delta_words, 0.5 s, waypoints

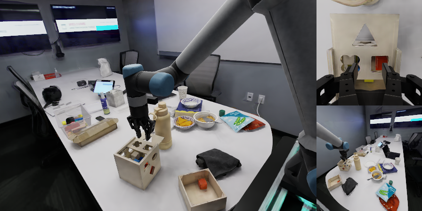R -102 403 576, 0 100 0, 86 0 -51, 38. Camera 589, -4 42 91, 100 9 0

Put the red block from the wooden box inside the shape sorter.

R right 98 up 8 near 57 ccw 10 tipright 5 close 1
